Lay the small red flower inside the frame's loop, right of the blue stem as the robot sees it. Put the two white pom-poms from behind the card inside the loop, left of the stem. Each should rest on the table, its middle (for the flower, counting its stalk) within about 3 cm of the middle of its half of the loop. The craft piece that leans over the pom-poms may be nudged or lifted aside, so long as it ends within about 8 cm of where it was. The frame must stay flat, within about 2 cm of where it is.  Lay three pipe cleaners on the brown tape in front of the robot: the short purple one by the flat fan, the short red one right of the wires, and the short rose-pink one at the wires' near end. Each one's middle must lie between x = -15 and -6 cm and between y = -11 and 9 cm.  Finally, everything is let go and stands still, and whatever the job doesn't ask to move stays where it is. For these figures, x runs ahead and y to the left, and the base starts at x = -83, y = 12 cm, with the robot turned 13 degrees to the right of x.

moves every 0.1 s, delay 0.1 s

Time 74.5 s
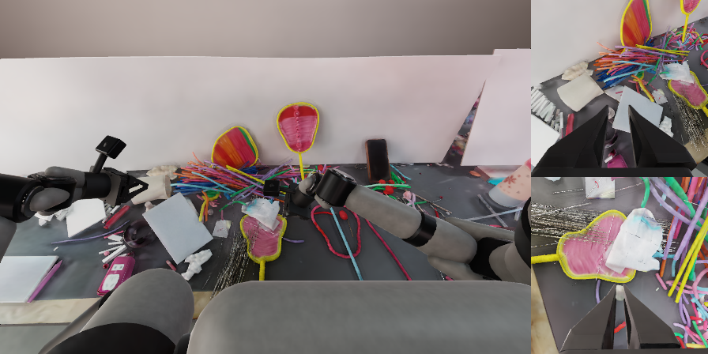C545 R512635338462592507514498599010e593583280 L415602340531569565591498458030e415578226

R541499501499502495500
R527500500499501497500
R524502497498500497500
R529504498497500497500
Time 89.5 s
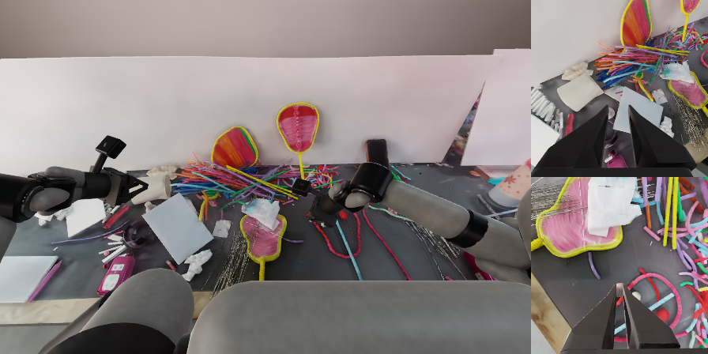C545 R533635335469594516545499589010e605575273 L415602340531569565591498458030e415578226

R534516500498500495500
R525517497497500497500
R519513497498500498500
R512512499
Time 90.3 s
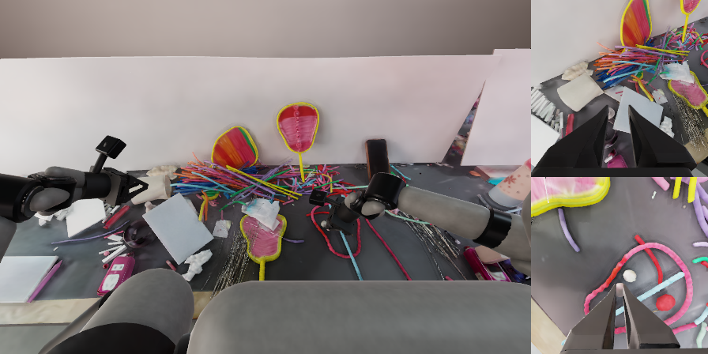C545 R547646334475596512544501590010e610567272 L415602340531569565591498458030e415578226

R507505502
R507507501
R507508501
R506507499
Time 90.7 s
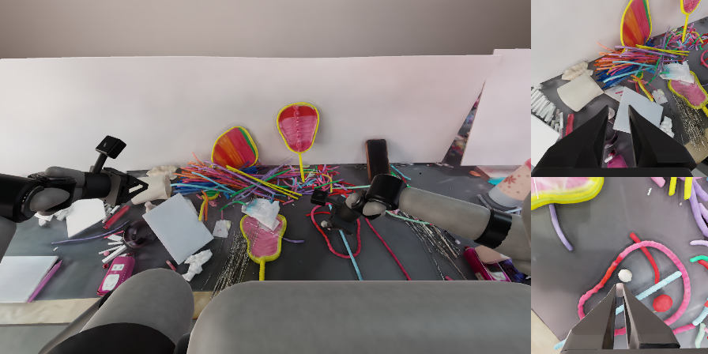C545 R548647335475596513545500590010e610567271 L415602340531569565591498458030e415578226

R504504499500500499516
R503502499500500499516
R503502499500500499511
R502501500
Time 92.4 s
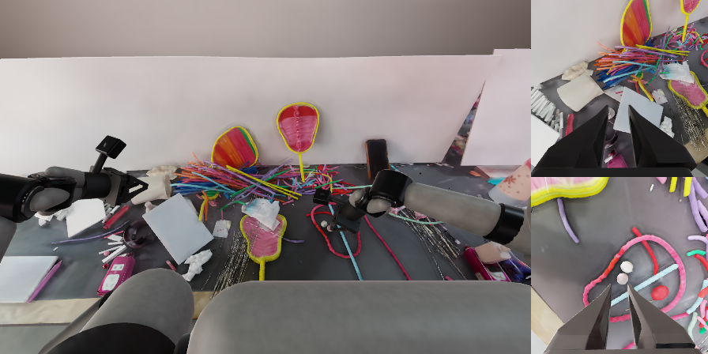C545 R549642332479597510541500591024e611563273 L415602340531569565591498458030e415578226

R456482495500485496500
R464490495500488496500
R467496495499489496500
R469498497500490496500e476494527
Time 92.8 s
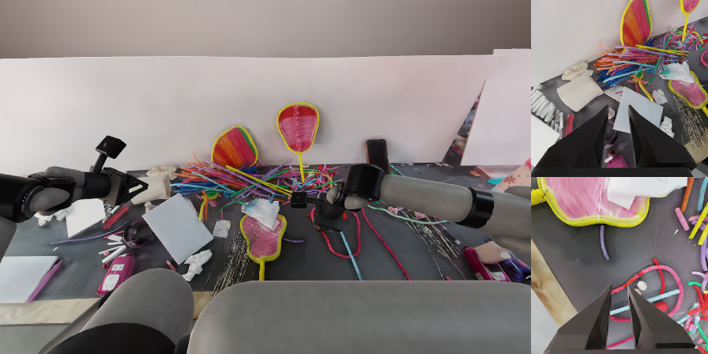C545 R535637328484599504523500597024e604561282 L415602340531569565591498458030e415578226

R470499495499491496500e476494525
R477496498500493497500
R483500501501496499500
R488505499
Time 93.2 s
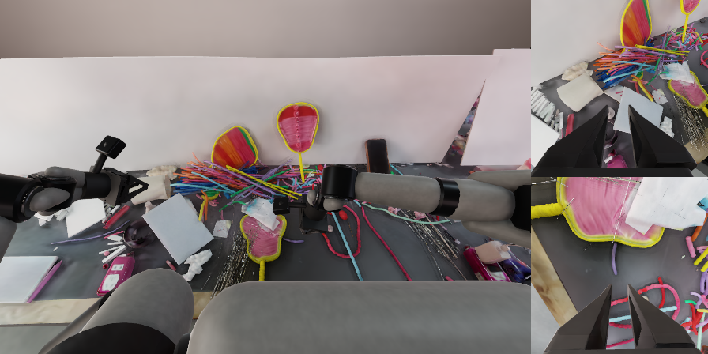C545 R526638327489599502513500599024e597560290 L415602340531569565591498458030e415578226

R490508497
R491507496
R492506497
R493505498
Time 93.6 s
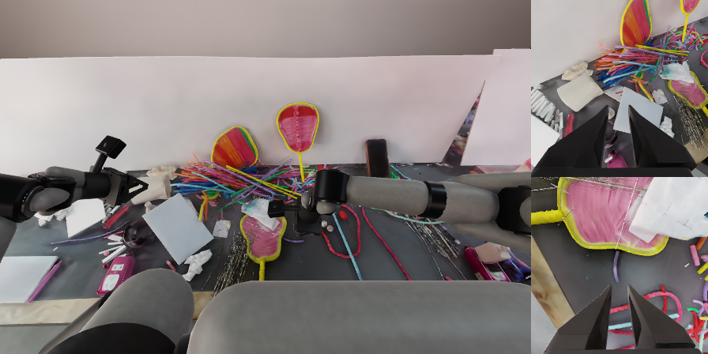C545 R523640326489599502512500599024e594562291 L415602340531569565591498458030e415578226

R492505497e493500505
R492505497e493499506
R493502498
R494497503
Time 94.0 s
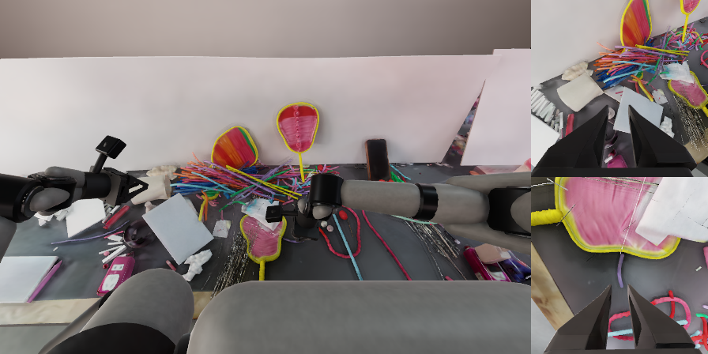C545 R522644324490599501513501599024e592563292 L415602340531569565591498458030e415578226

R496497502
R497497502
R497497502
R497497502
R498498501
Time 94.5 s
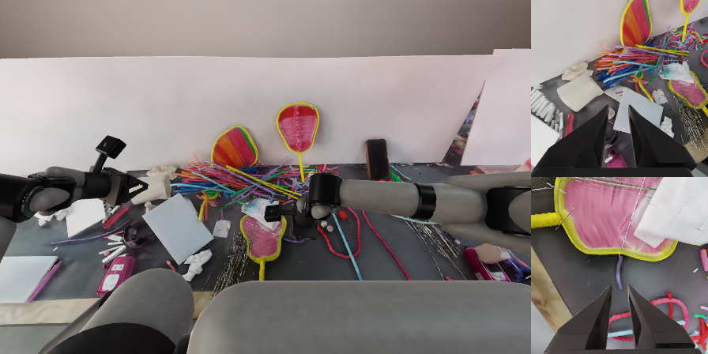C545 R521643325490599501512500599024e592563292 L415602340531569565591498458030e415578226

R498498501
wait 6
R500503499500499500500
R500506498
R500506498
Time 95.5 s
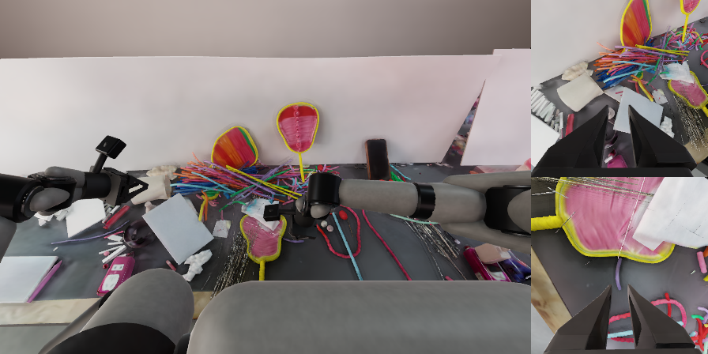C545 R520643325489599502512500599024e592563292 L415602340531569565591498458030e415578226

R500506497500499499500
R499507497
R500507497
R500507498e498498502
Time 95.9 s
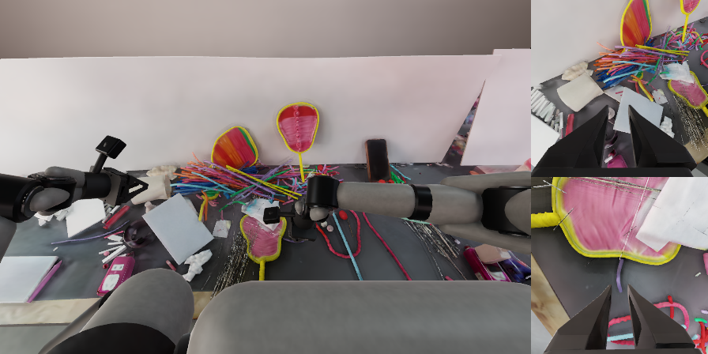C545 R520645325490599502511500599024e591564292 L415602340531569565591498458030e415578226

R500509498e497498502
R500507497
R499504501
R499506500
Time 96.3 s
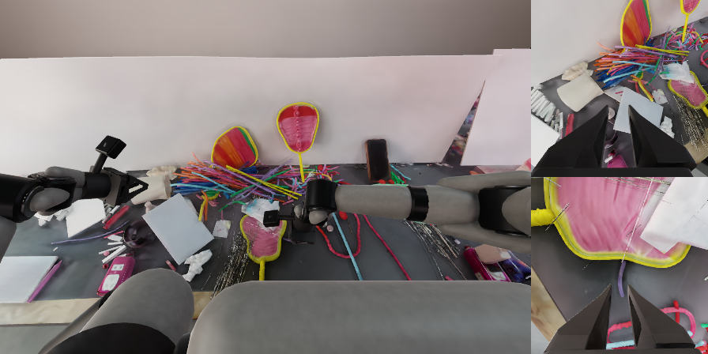C545 R520648324490599501511500599024e590564293 L415602340531569565591498458030e415578226

R500507500
R500506498
R500506497
R500506498
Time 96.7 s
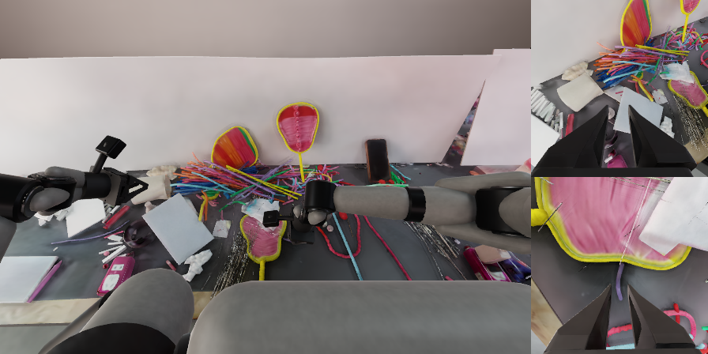C545 R520650325490599502511499599024e590564293 L415602340531569565591498458030e415578226

R500507498
R500506498
R500506497
R500500500
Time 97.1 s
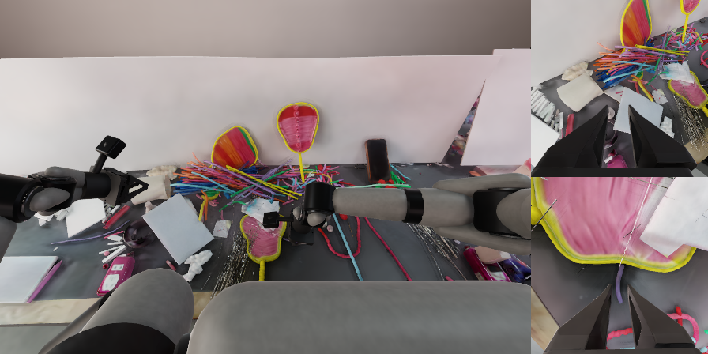C545 R520651325490599502511499599024e589565293 L415602340531569565591498458030e415578226

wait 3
R500501499
R500502499
R500502499500500500495
R500501500500500500495
R500501500500500500492
R500501500500500500492
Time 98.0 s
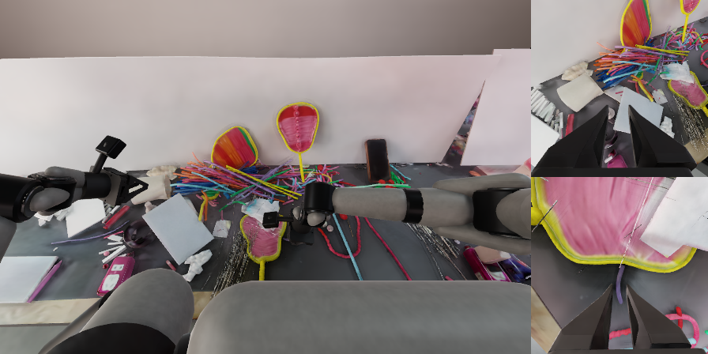C545 R520651325490599501511500599020e589565293 L415602340531569565591498458030e415578226

R501501500500500500492
R501501500500500500494
R501501500500500500495
R502501499500500500495
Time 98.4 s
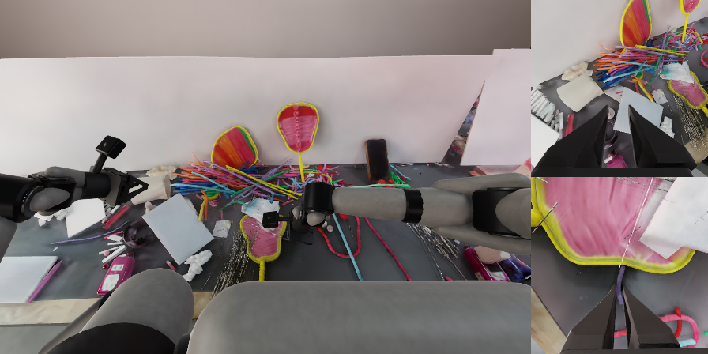C545 R519651325489599502510500599008e589565293 L415602340531569565591498458030e415578226

R502501499500500499495
R501501499500500500496
R502501499
R501501499
R500500499500500500506
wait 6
R504494497500499500500
R509488495500497500500
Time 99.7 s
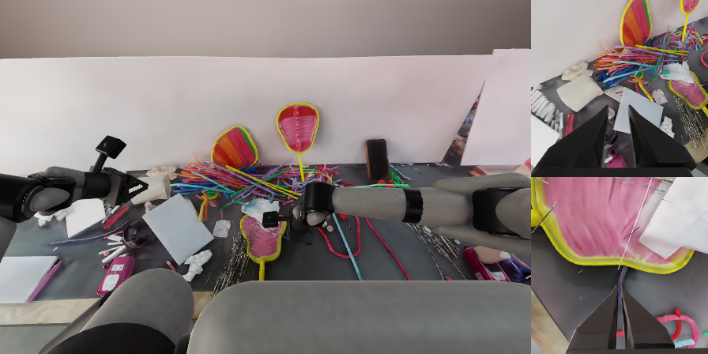C545 R519651325489599502510499599005e590564293 L415602340531569565591498458030e415578226

R510472487500493499500
R507456485500490500500
R504462477501489500500
R508478471500491499500
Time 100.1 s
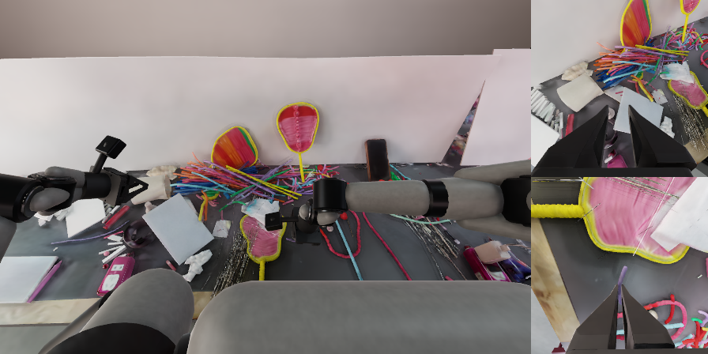C545 R521641319489599501499499600005e594556292 L415602340531569565591498458030e415578226

R508489463499491499500
R505491478500494500500
R504493482502494501500
R505497475502493500500
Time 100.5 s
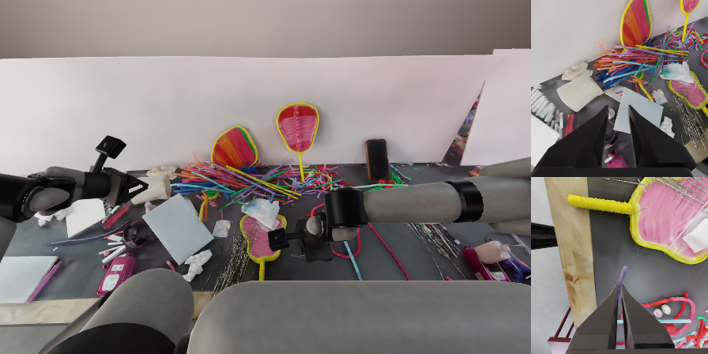C545 R524637307490599498488500599005e598550289 L415602340531569565591498458030e415578226

R506499461500491500500
R503498476500494500500e502488498
R503504482501496500500e500492500
R503509482502496500500
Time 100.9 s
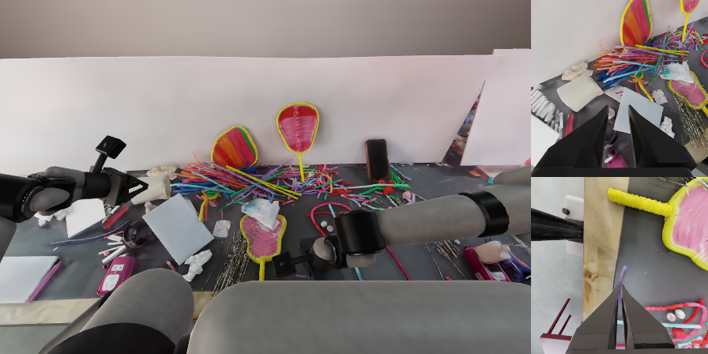C545 R526638295490599498479500598005e599547287 L415602340531569565591498458030e415578226

R503514474500495500500
R499509482499496501500
R498509491
R499511495
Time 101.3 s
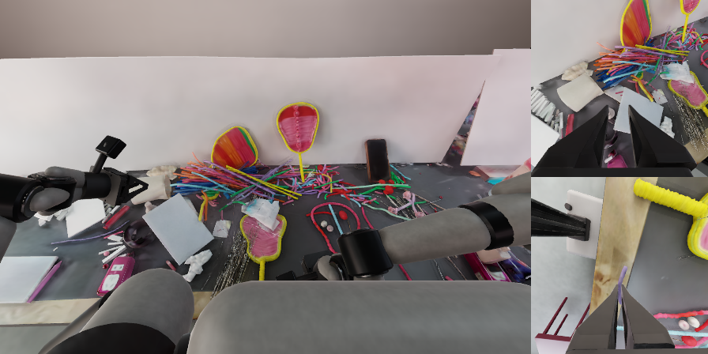C545 R527643288490600498474500597005e599549287 L415602340531569565591498458030e415578226

R500512493
R499509493
R498507495
R498506496
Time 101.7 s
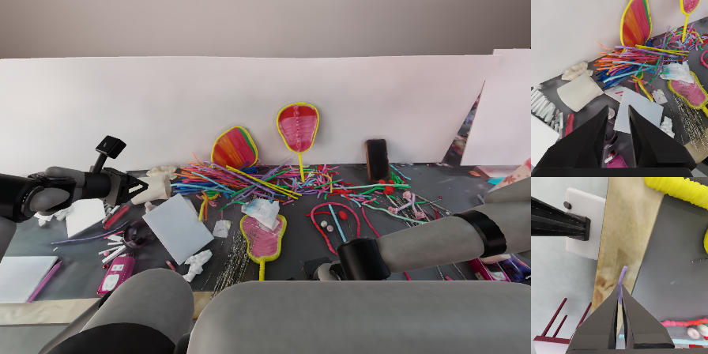C545 R528647286491600498474500597005e599552286 L415602340531569565591498458030e415578226

R498505496e496501504
R499505496e496501504
R499504496
R498502500501500500514
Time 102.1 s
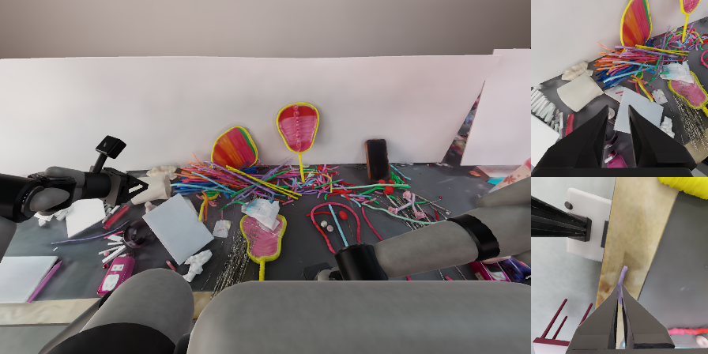C545 R528650284490600497474500597005e598553287 L415602340531569565591498458030e415578226

R498500500500500500513
R498499499500500500509
hold
hold
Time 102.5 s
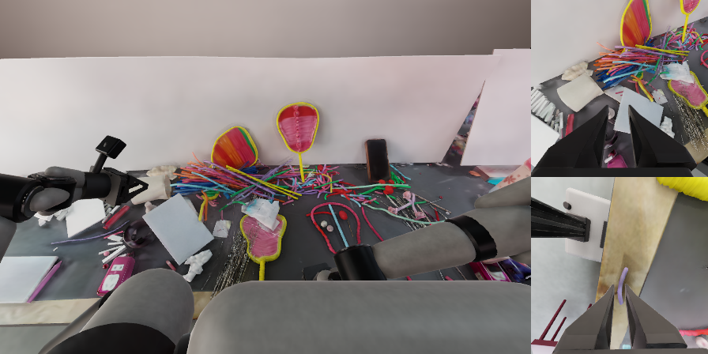C545 R527651284490599498474499597016e598553287 L415602340531569565591498458030e415578226

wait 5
R502487500
R504475501500501500500
R517465503500508501505
R534464504499515499505
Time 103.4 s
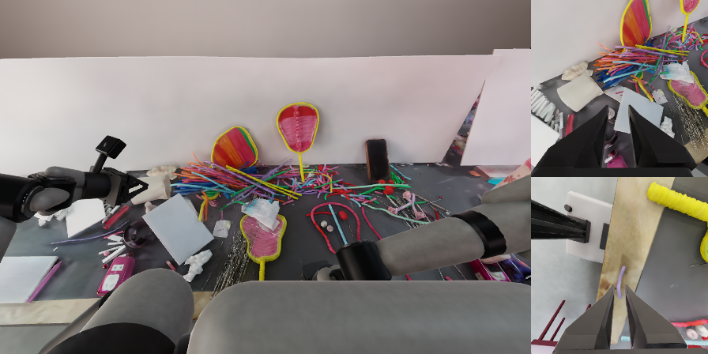C545 R527644283488599498475499597017e600550285 L415602340531569565591498458030e415578226

R542475506500518499500
R541487508501518499500e521463466
R530496504500513499500e511473479
R530497506501512499500
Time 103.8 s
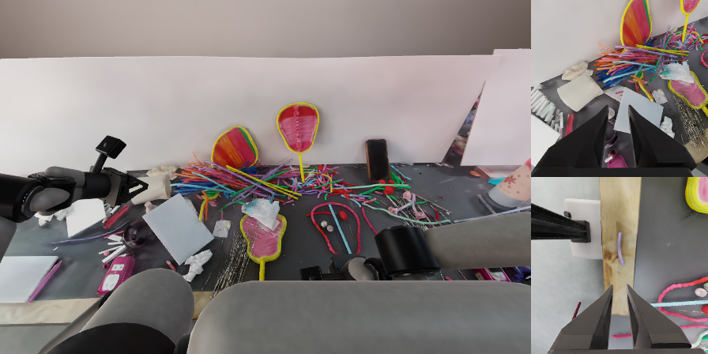C545 R541636285489599500496500600021e609537274 L415602340531569565591498458030e415578226

R535498506501513500500
R543499504500515499500
R544500504500514499500
R542499504500514499500e502474471
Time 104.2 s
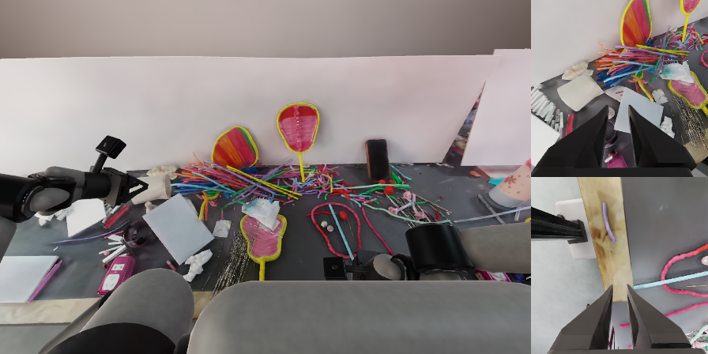C545 R554636287488599503514499599021e612527262 L415602340531569565591498458030e415578226

R543499504499514499500e500476473
R528498506500509499500
R527498506501509500500
R532498504500511500500
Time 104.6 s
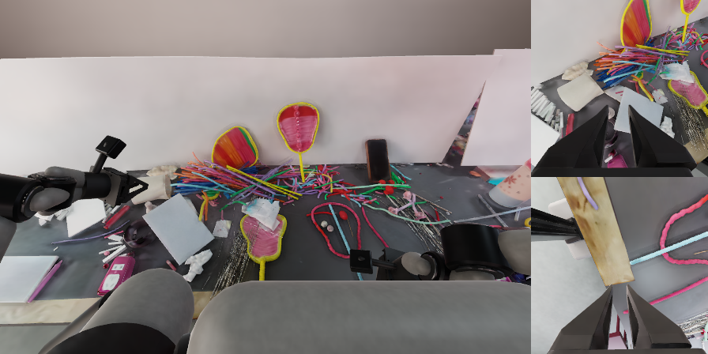C545 R566636288490599503527499596021e613521254 L415602340531569565591498458030e415578226

R544498505500515499500
R529498505501510499500
R527498503500509500500
R531498504500511501500
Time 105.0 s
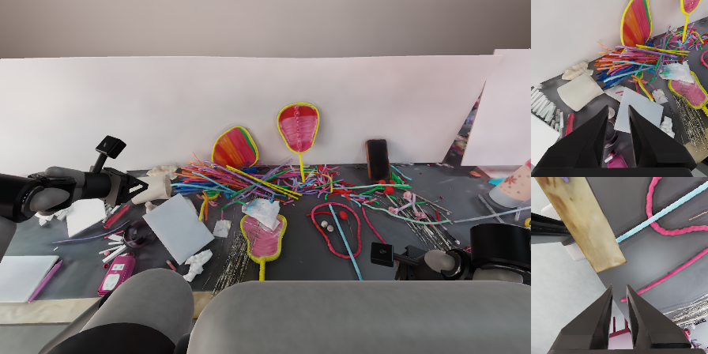C545 R577636289491599505540499592021e613517248 L415602340531569565591498458030e415578226

R543498505500514500500
R529498503500510500500
R526498503500509500500
R531499503500511501500
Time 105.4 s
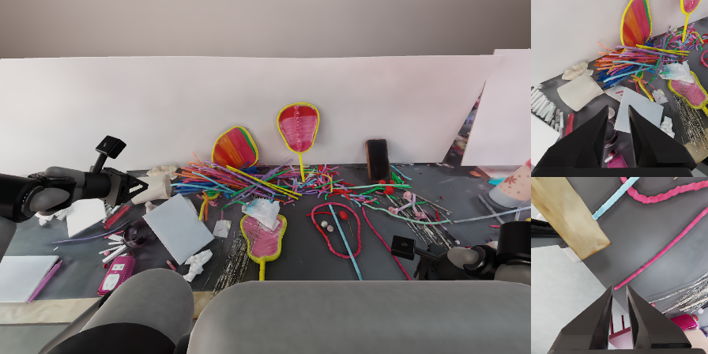C545 R589636291491599506552499585021e613515243 L415602340531569565591498458030e415578226

R542499504501514499500
R528499499500510499500
R524499500500509501500
R530499503500512501500
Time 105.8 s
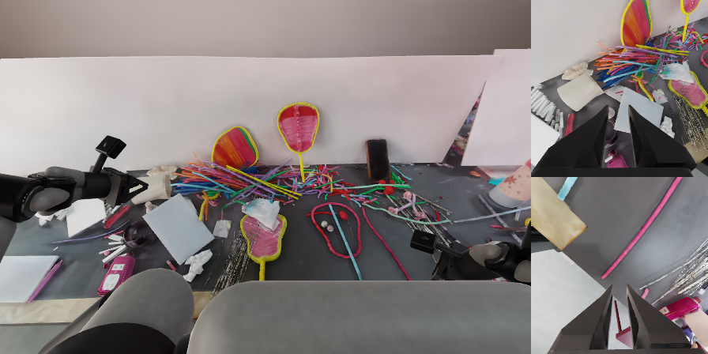C545 R601636292492599508564499577021e612514242 L415602340531569565591498458030e415578226

R542500503500514500500
R538502500499515500500
R532504500499515501500
R526504501500513501500
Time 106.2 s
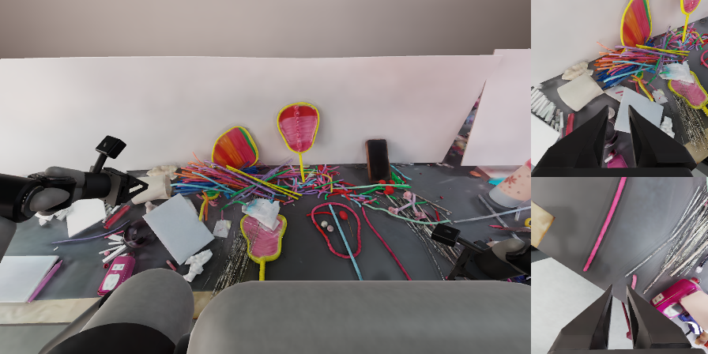C545 R615636294494599509577499564021e613514242 L415602340531569565591498458030e415578226

R514503500500507500500
R508505501
R508507503
R510508502
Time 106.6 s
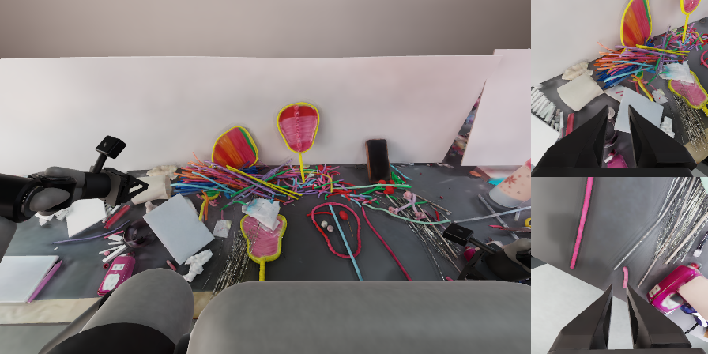C545 R621638294495599509582499557021e613516244 L415602340531569565591498458030e415578226

R507507501
R505506502
R505505503
R505504502
